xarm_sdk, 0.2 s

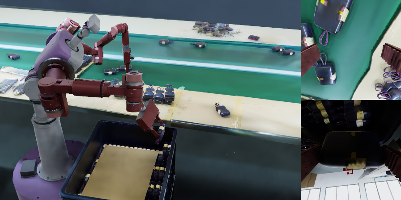R 510 -228 10, 56 -18 -81, 43 90 10, 87. L 381 402 73, 1 0 -100, -1 -100 0, 92. Camera 266 -1612 1173, 11 82 -56, 99 -14 0
right.set_servo_cartesian([510.3, -228.4, 10.1, 172.9, 35.1, 150.1])
right.set_gripper_position(800)
left.set_servo_cartesian([380.6, 402.4, 73.4, 179.7, -0.4, -0.4])
left.set_gripper_position(850)

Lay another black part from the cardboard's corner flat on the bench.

right.set_servo_cartesian([536.8, -218.9, 66.1, 157.9, 32.0, 128.8])
right.set_gripper_position(423)
